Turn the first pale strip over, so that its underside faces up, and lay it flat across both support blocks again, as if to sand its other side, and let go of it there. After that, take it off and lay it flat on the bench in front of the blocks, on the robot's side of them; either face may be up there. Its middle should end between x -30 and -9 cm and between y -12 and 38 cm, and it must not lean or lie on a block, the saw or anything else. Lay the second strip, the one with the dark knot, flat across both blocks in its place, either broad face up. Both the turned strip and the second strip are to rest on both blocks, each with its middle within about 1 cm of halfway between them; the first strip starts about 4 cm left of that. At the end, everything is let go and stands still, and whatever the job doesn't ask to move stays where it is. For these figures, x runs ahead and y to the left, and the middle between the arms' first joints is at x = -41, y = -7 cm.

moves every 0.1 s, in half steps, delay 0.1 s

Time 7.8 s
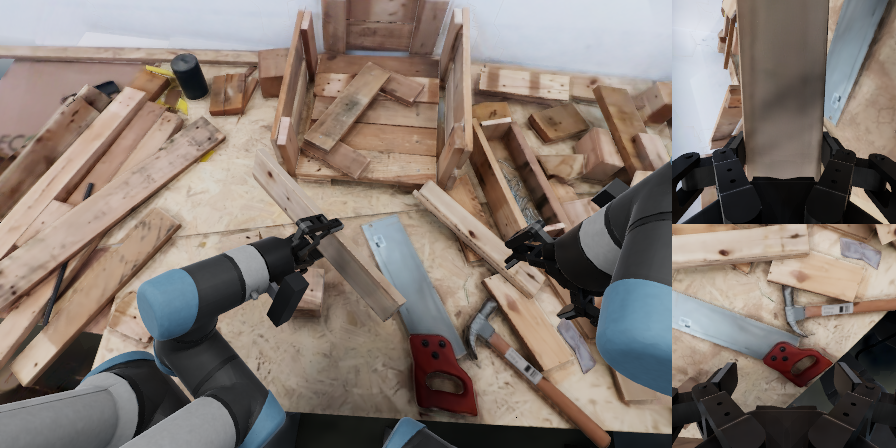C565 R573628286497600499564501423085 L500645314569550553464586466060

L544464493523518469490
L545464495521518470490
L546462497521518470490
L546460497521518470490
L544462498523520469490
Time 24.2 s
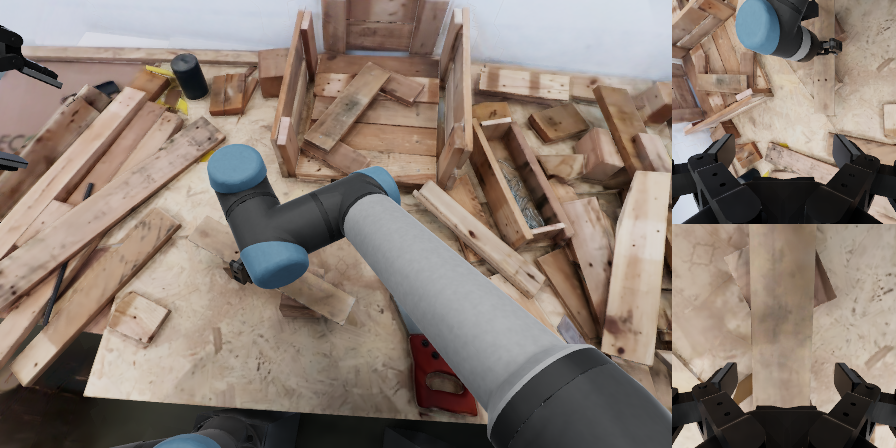C565 R466675312497600491452491413085 L423575316532589533454545424085

R497524499514500491500
R497528497509500495500
R499530496
R498530494
R498530494
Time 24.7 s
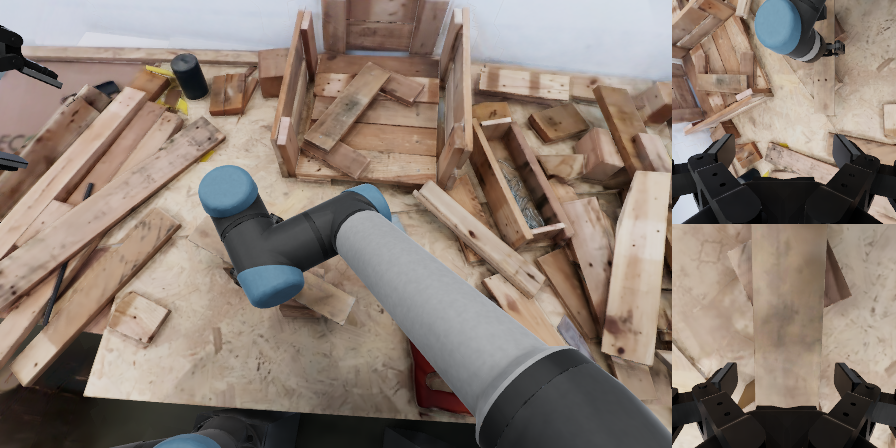C565 R466679313501600499451500413085 L423575316532589533454545424085

R499528496497500499483
R501524496497500499483
R501520496497500499483
R499516496
R499512496498500501493
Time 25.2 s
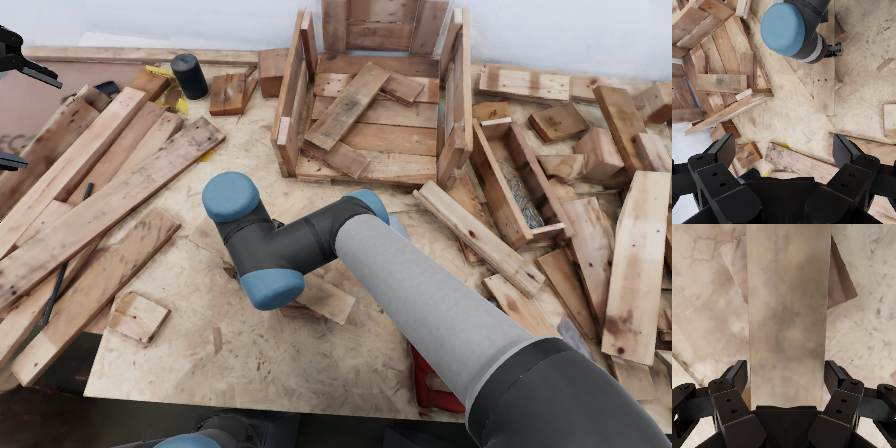C565 R466683313502600499451500413068 L423575316532589533454545424085

R499510496498500501494
R499508496500500500460
R499506496500500500460
R499504496500500500460
R501500496497498499460
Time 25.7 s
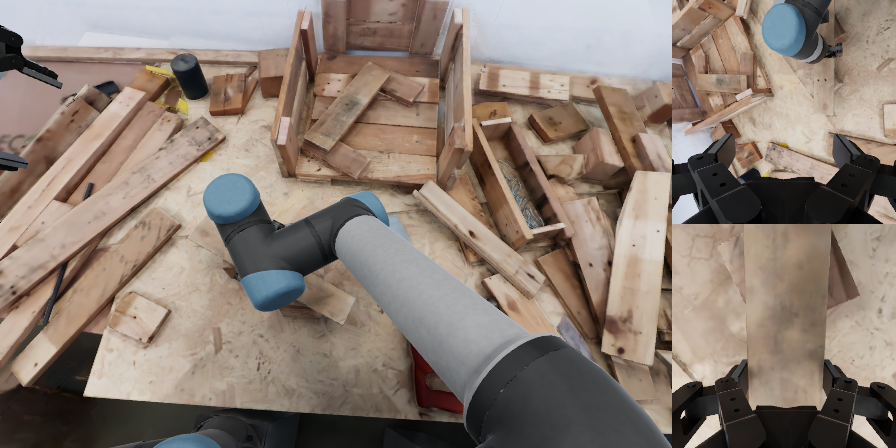C565 R466684313501600499451500413060 L423575316532589533454545424085

R490480484497500499460
R483456474498502501460
R459440448499508503490
R443436433499510503490
R432434419499512503490
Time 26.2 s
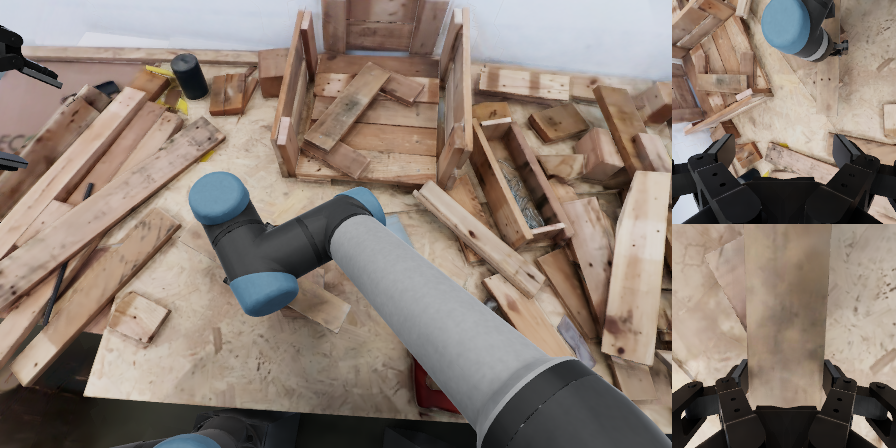C565 R462676307501600497449498414060 L423575316532589533454545424085

R433434421499512503490
R440440430499510503490
R445446438499510503490
R466468463
R483484482
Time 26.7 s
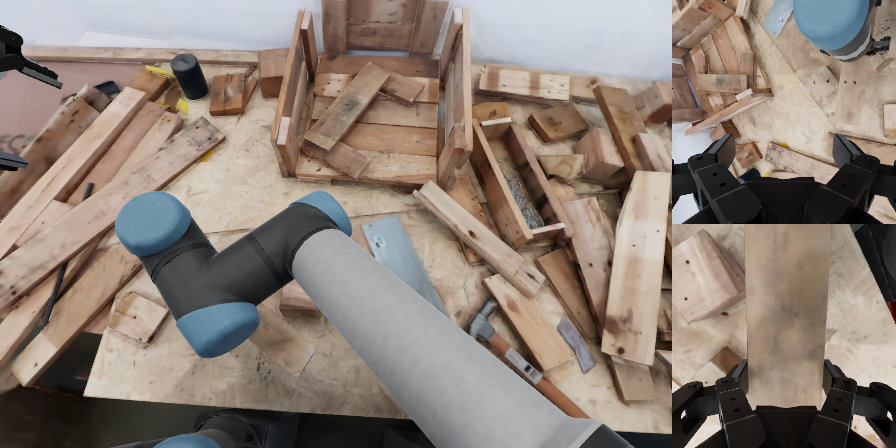C565 R449664291500600496442496419060 L423575316532589533454545424085

R497496499
R497496499
R497498499
R497498499
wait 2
R494520500
R487572498
R480638492
R483680481498502501490
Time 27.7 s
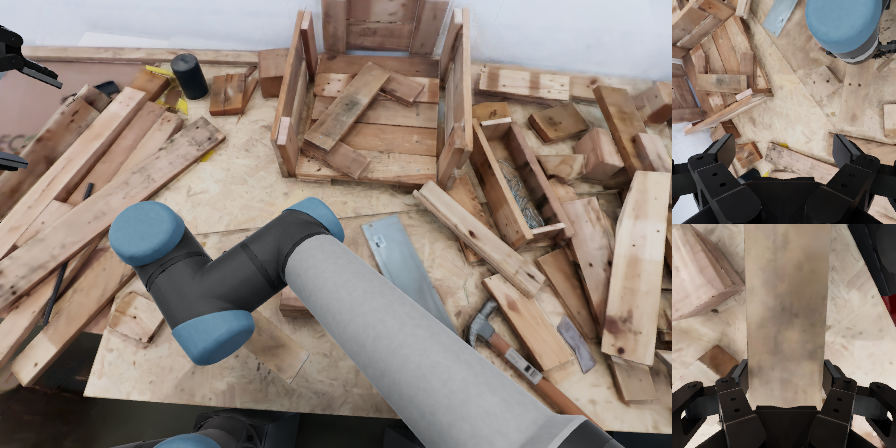C565 R446670290499600496441496419060 L423575316532589533454545424085

R489674474
R498626475
R501564485
R502522493
R501508496
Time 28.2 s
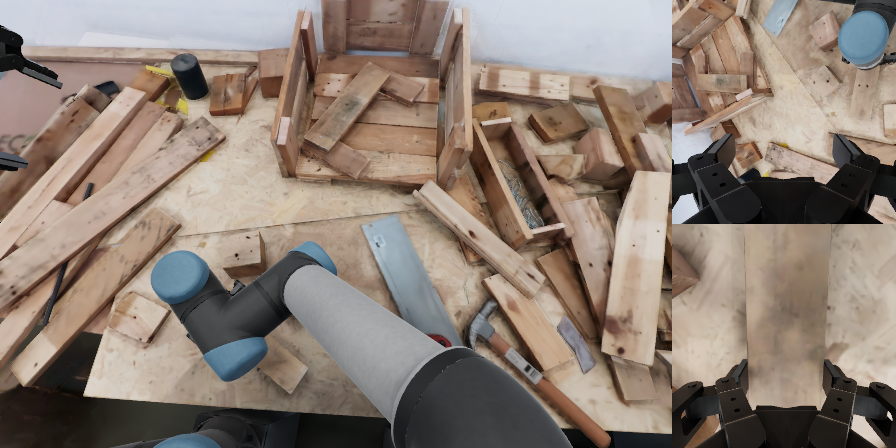C565 R444697286498600496440496420060 L423575316532589533454545424085

R501506496
R501506496
R503506497
R501506497
hold
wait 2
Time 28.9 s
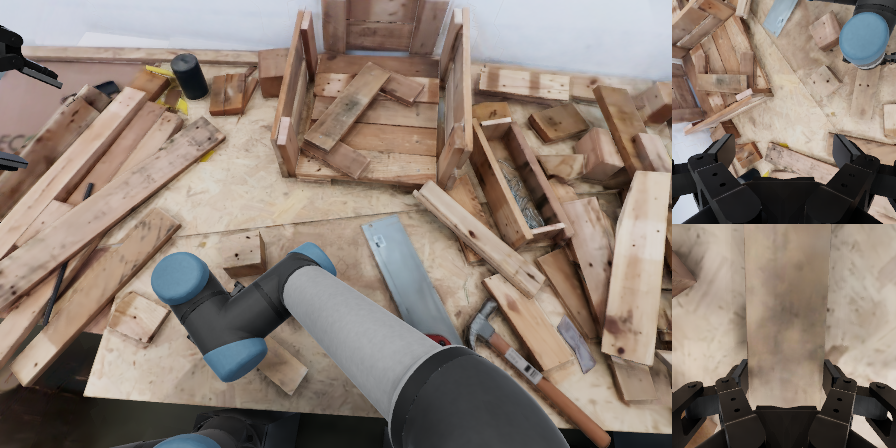C565 R444698286499600496440496420060 L423575316532589533454545424085

hold
R501508502500502500490
R503516501
R503518501
R503514501
R501510502
R503508501
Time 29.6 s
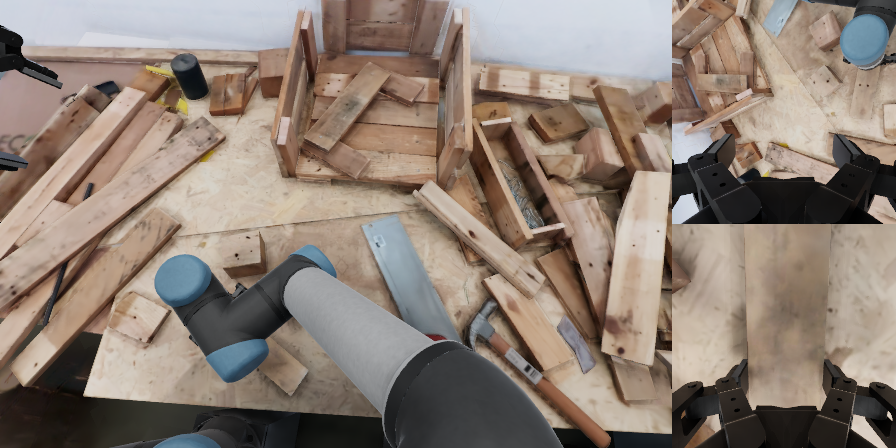C565 R444700286498600496440496420060 L423575316532589533454545424085

R503506501
R503504501
R501504502499500503525
R501502502499500503525
R503500501500500500525
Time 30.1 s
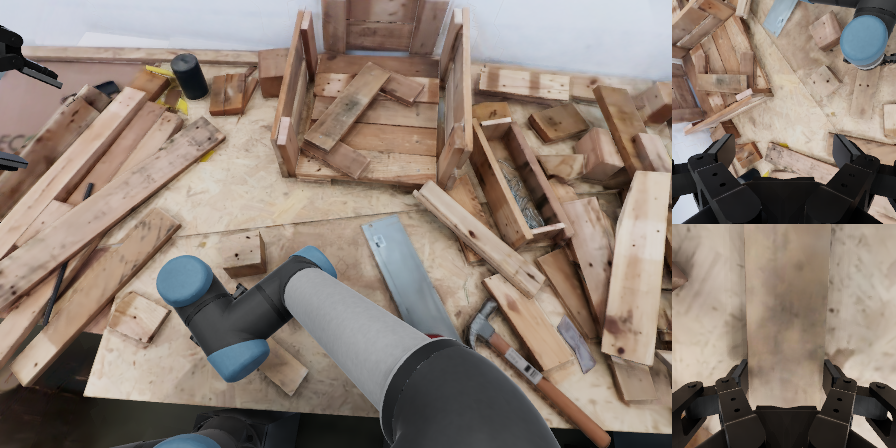C565 R444701286498600495440495420063 L423575316532589533454545424085

R503498501499500498520
R503466501500500500507
R499434503
R516400509503504501500
R533388516504506499500
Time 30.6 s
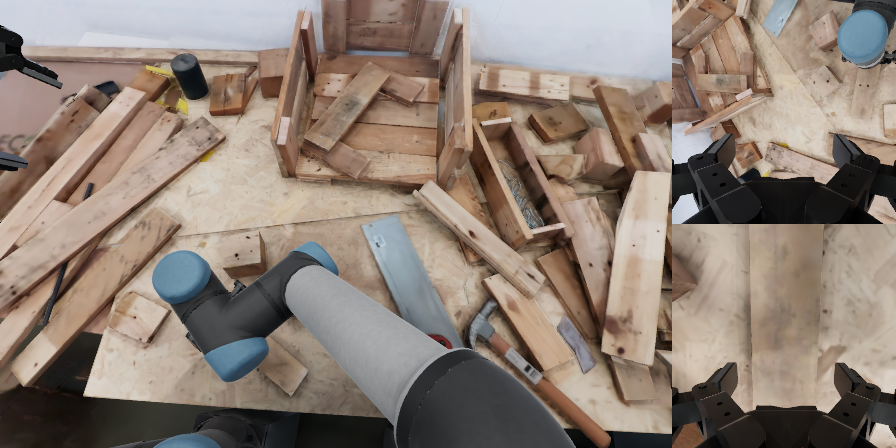C565 R445695286498600495440495420085 L423575316532589533454545424085

R557386525506510498500
R569394529508510497500
R571408529506510498500
R563418525506510498500
R539452514504506499500
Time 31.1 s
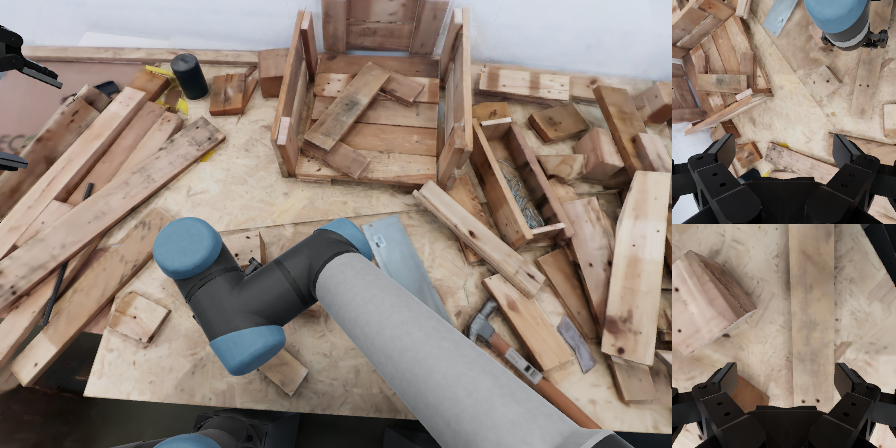C565 R458672291500600499434499424085 L423575316532589533454545424085

R516476509
R503496503
R501496502
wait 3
R508500510
R531504536498500501500
R564512571497502503500
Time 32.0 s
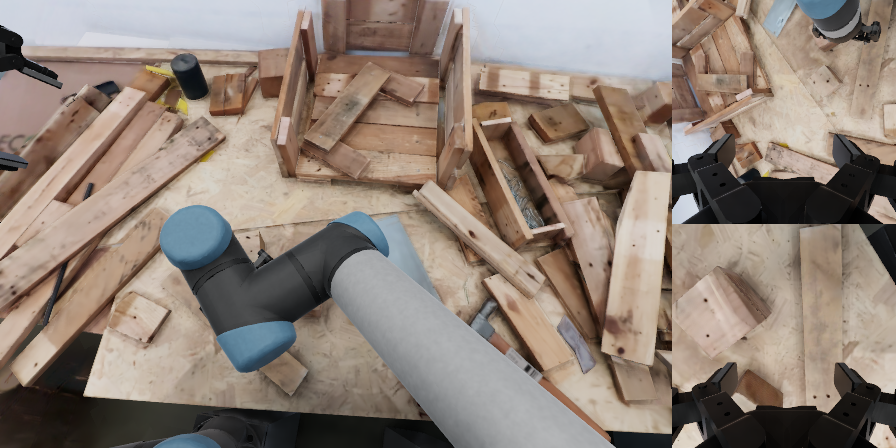C565 R462668293500600500433500426085 L423575316532589533454545424085

R605522604496502506500
R640528626496502506500
R677534636498502507500
R706538635499502509500
R732540624499502511500
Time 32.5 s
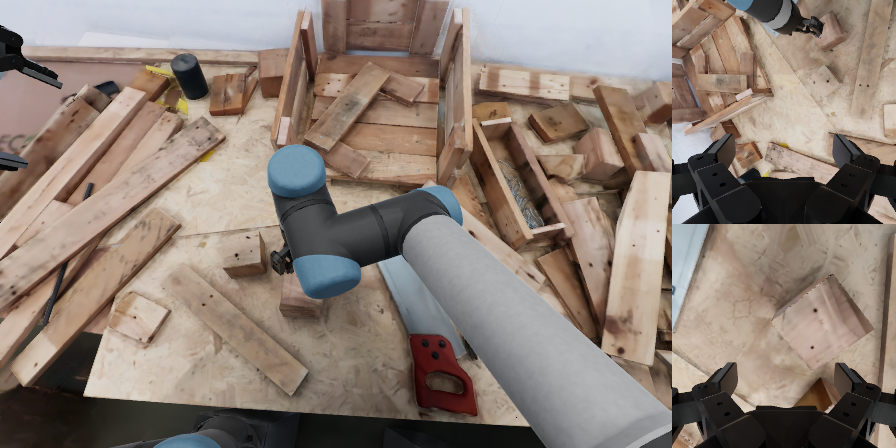C565 R491673318496600498432496427085 L423575316532589533454545424085

R749540605499502511500
R758540581503504509500
R753540555505504509500
R738538529505502509500
R714534509505502509500
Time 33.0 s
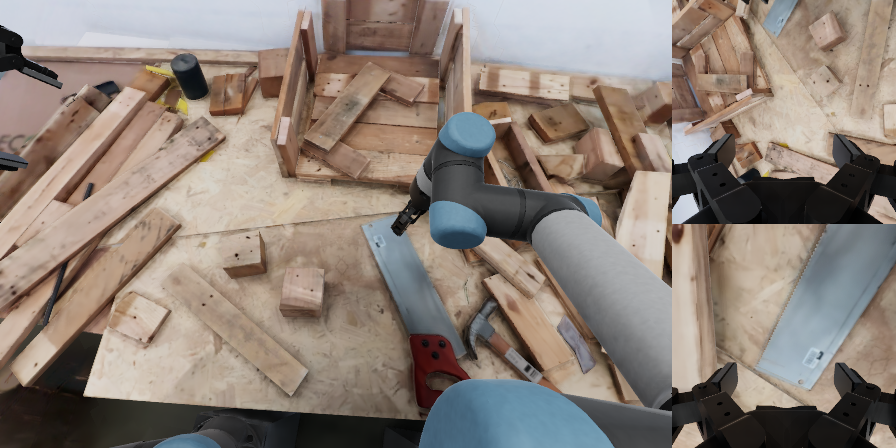C565 R547680339488599501431493428085 L423575316532589533454545424085

R680528496506502506500
R636522490506502504500
R583516489
R535510492
R508506497
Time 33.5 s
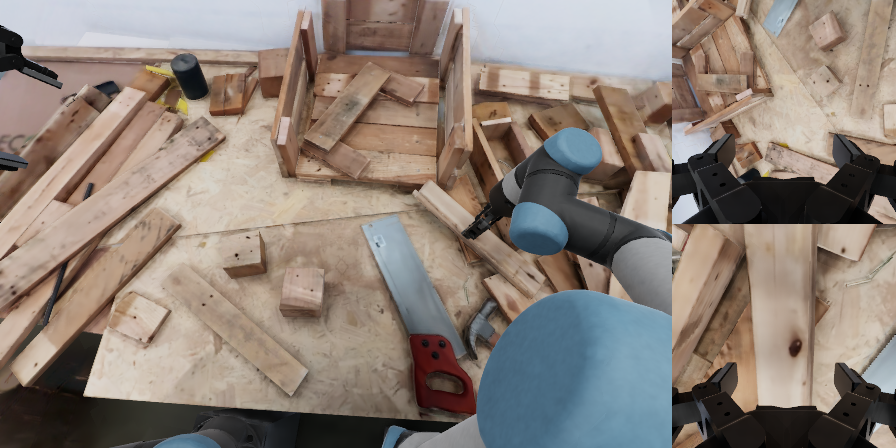C565 R581685339485599506430493429085 L423575316532589533454545424085

R499506498
R499506498
R499504498
R497504499
R497504499
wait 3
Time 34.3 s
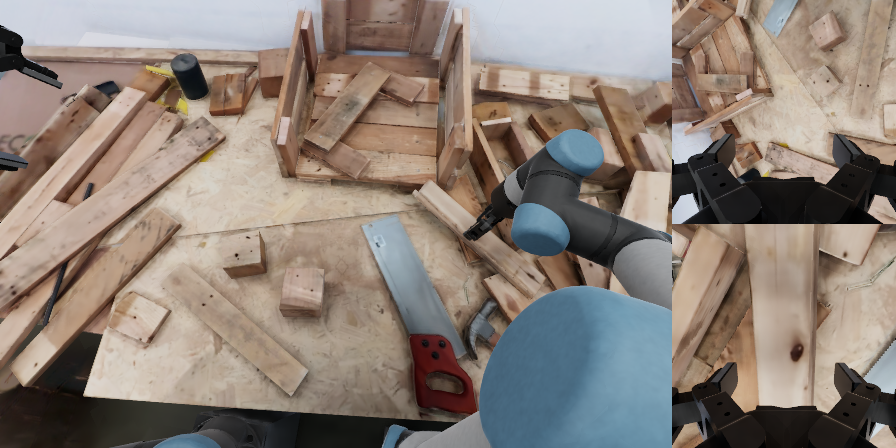C565 R581685338484599505430493429085 L423575316532589533454545424085

hold
R498508501
R496516501
R494522502
R494522502
R494522502
R494522502
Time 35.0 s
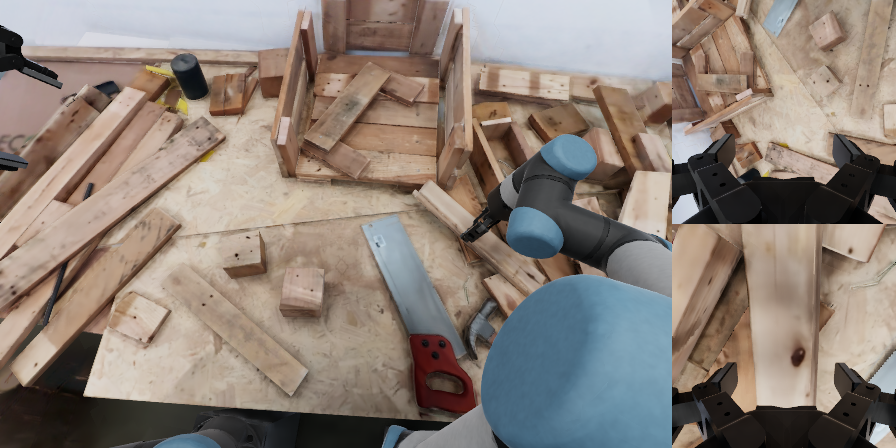C565 R581689338484599505430493429085 L423575316532589533454545424085

R494524502
R494524502
R494520500500500500486
R494516500500500500486
R496510501500500500486
